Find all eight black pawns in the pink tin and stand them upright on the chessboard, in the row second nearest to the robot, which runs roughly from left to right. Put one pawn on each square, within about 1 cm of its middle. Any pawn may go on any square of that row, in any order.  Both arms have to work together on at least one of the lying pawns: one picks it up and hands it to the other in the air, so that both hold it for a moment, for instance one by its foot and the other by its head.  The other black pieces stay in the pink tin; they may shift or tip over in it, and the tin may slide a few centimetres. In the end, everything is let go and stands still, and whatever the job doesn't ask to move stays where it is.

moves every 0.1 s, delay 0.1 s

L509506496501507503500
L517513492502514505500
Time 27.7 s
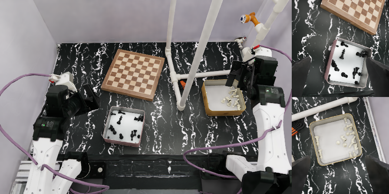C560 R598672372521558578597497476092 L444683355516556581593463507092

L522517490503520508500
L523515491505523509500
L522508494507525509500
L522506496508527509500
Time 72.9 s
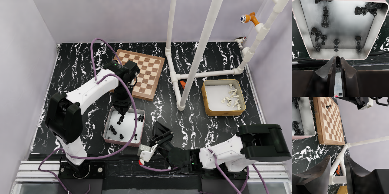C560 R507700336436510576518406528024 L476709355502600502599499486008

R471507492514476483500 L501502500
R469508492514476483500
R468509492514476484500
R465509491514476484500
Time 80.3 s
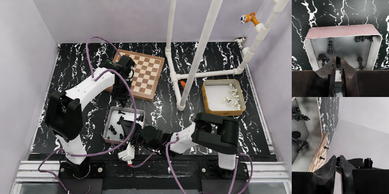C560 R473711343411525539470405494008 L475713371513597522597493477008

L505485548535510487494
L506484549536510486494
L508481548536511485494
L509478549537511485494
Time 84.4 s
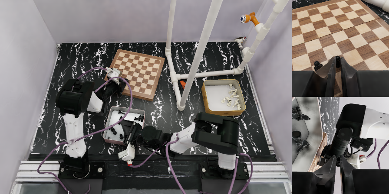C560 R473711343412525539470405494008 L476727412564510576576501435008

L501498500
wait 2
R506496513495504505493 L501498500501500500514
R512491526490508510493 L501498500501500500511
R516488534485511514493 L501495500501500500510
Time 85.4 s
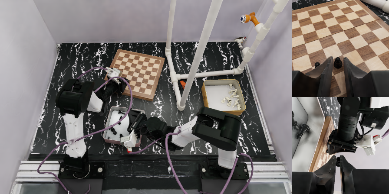C560 R480712357417523550482403513008 L476726412564510576576501435018

R509472524482512525493 L501473499
R508470524483513526493 L501474499
R508467525483514526493 L501475499
R506466525484515527493 L501478499
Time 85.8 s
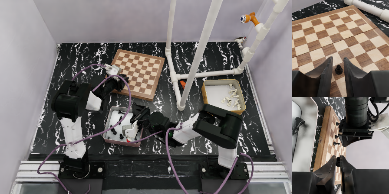C560 R485712364421520558499405531008 L476719413564507576576502435018

R505465526484515528493 L501479498
R505467526485515527493 L501481498
R506470526484515527493 L501483498
R506472525484515526493 L501484498
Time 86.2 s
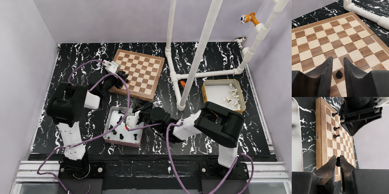C560 R488709372428515568525414545008 L476712413564507576576502435018

R506474525484516526493 L502486498
R507477525484516525493 L501490498
R507480525483516524493 L501493499
R508483525483515524493 L501496499
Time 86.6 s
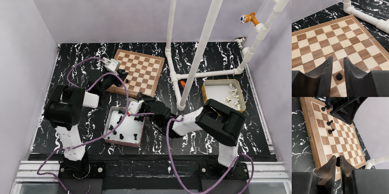C560 R492707379437512577548428551008 L476709413564508576576502435018

R508485525483515523493 L501496498
R509487525483515523493 L501495499
R509488526483515523493 L501494499
R509490527483515523493 L501494499
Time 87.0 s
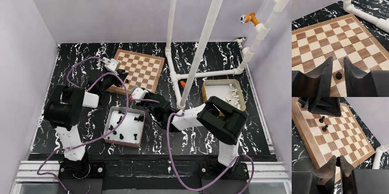C560 R496707386447514583567447552008 L476710412564509576576501435018

R510492529482515522493 L501495500
R510495530482515522493 L500498501
R511500531482515521493
R512508532481514521493
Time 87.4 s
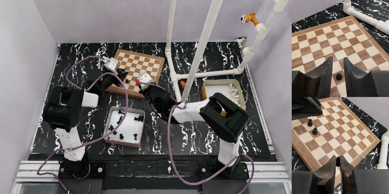C560 R500705396457517589583470546008 L476708413564509576576501436018

R512516532481514520493
R507515522485510514493
R501518514488507512493
R497517508492504510493
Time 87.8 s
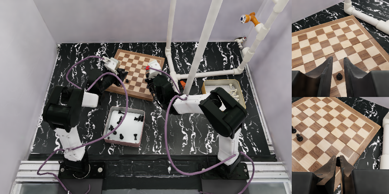C560 R507711404467525591592489537008 L476708413564509576577501436018

R494516507494503509493
R496513509495503508493
R494506508498502507493
R493499508500501507493
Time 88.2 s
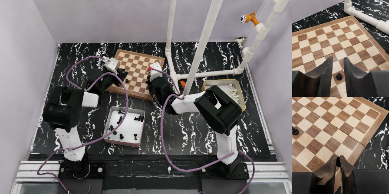C560 R507720405469531590594495534008 L476708413564509576577501436018

R491497506502500506493
R491496506503499505493
R490496505503499505493
R491497505503499505493
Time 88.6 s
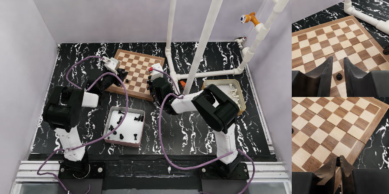C560 R508722406470531590594496533008 L476708413564509576577501436018

R491497504503499504493
R492495504502499504493
R493493503502499504493
R493491503502499504493
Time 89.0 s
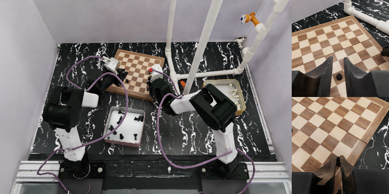C560 R507724406470531590594497533008 L476708413564509576577501436018

R493491503502499504493
R493492502502499503493
R493492502502499503493
R494493502502499502493
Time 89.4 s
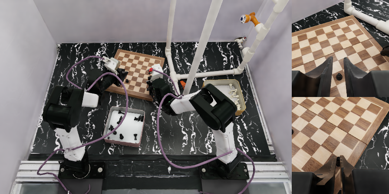C560 R507723406469529591594498533008 L476708413564509576577501436018

R494494502
R495496501
R497498500
R498501499
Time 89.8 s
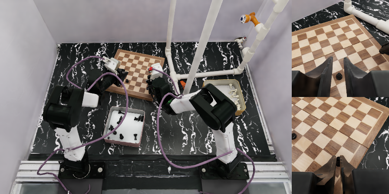C560 R506721407469527591594499533008 L476709413564509576577501436018

R499502498
R499502498
hold
hold
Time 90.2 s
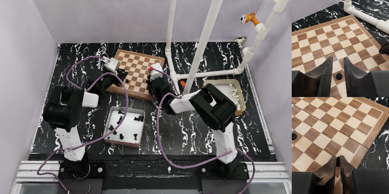C560 R506721407468527591594499533008 L476708413564509576577501436018

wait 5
R500503499
R499506497
R499508496
R499509496
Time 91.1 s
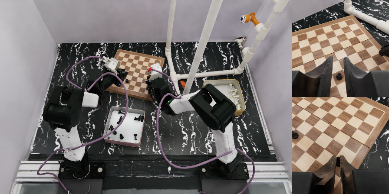C560 R504722406467528590594499534008 L476708413564509576577501436018

R501510497
R503511498
R505511499
R505509498
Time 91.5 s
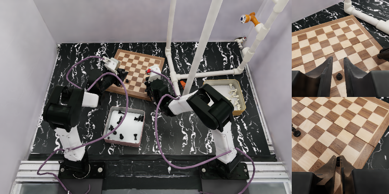C560 R503724406467527590594499535008 L476708413564509576577501436018

R505507498
R506505498
R506506498
R506506498
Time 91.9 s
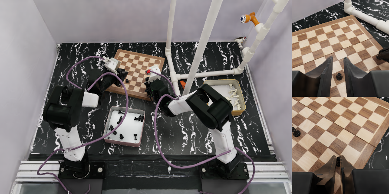C560 R503724406467527590594499535008 L476708413564509576577501436018

R506506498
R505505498
R503503499
hold
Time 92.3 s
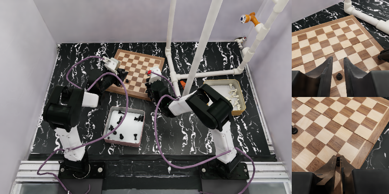C560 R505725405468528591594498534008 L476708413564509576577501436018

hold
hold
hold
R500500500500499501514 L504500485499504503506
R500500500499499501512 L508501470499508507506
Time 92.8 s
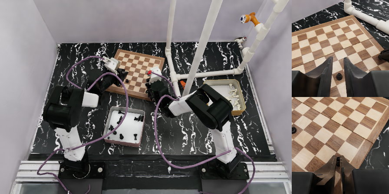C560 R505725405468528591594498533008 L476708413564509576577502436019

R500500500499499501510 L509502462498511509505
R500497500 L511502452498515513500
R500494500 L511503449497518515500
R500493500 L509509455496515514500
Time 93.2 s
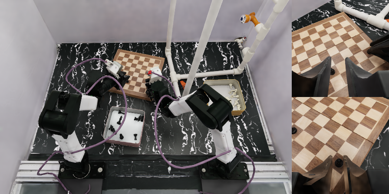C560 R505725405468527591594499533019 L479706403571513569569510428024

R500489500 L509516453494517516500
R500484500 L508521451493519517500
R500478500 L508524446492521520500
R499470501 L508523444492523521500
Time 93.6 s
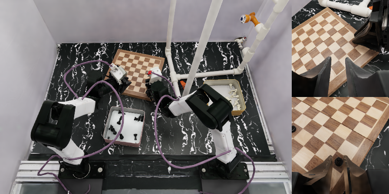C560 R505726405469530590594498533019 L482705393578524558555519419024

R498461502 L509523443492524522500
R497457503 L508524444492525522500
R497457504 L508521444492525522500
R496458504 L507520443493525521500
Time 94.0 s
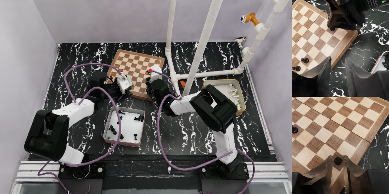C560 R506722404469530590594498533019 L485709382582540542535524410024

R497462504 L506519443493523519500
R498466503 L504518446494520517500
R498469503 L502516452494516514500
R498472503 L499511463496511512500
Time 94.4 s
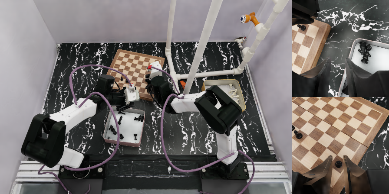C560 R505716404469530590594498533019 L489714366580556521507525403024

R497471504 L497508470497508509500
R497471504503500502500 L496506476497505508500
R497470504503500503500 L496505479497504506500
R497470504503499503500 L496506480497503506500
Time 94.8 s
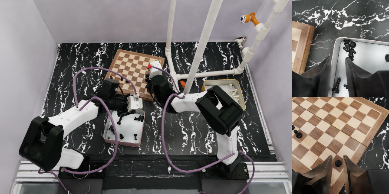C560 R505716404469531590594498533019 L490716360578561514498525403024

R497470504503499503500 L495505482497503505500
R497469504503500503500 L495505482497503505500
R497469504503500503500 L495506482497503505500
R497470504503499503500 L495506482497503505500
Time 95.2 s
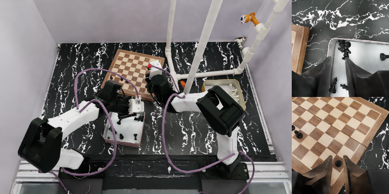C560 R505715404469532590594497533019 L491716358576563512494525403024

R497471504503499503500 L494506485497502504500
R497472504503500503500 L493505487497501503500
R497472504503500503500 L493505489496500503500
R497472504503500503500 L493505489496500503500
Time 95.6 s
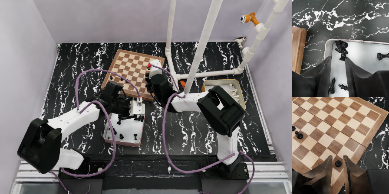C560 R505714404469532590594497533019 L491716356576564511493526404024

R498475504504499503500 L493505489496500503500
R499483503503499502500 L493505489496500502500
R500496501 L494504491497500502500
R501504501 L496504493
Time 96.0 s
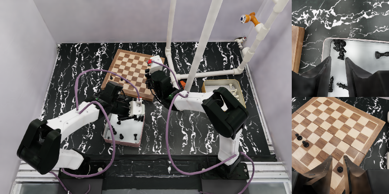C560 R504707405468527591594500534019 L490716355575565510492524403024

R501505501 L497505494
R501505501 L497506496
R501505501 L498504497
R501505500
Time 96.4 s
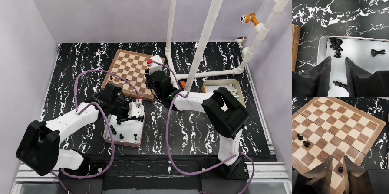C560 R504706405467527590594500534019 L489718353574567509492522403024

R501505500
R500505500 L501499502
R500504500 L501499502
R500505500 L501499501
R501504500 L501499502
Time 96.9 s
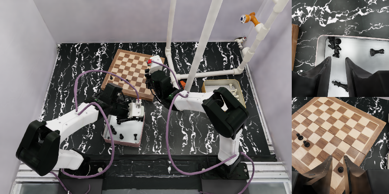C560 R504707405467527590594499535019 L489718353574567509492522403024

R501504500 L501499501
R500504500 L501499502
R500504500 L501499502
R500503500 L501499502
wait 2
